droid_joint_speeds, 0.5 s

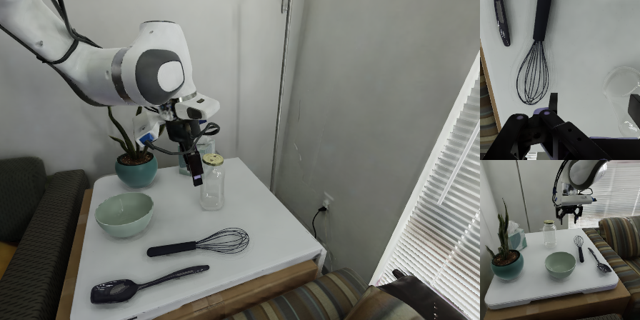R joints -7 40 11 -93 -17 139 47, 724 19 187, 14 -7 -99, 56 82 2, 74. Camera 330 -350 508, 77 46 -45, 53 -84 6

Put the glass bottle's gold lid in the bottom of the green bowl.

[0.18, 0.23, -0.08, 0.49, -0.06, -0.15, 0.09, 0.06]
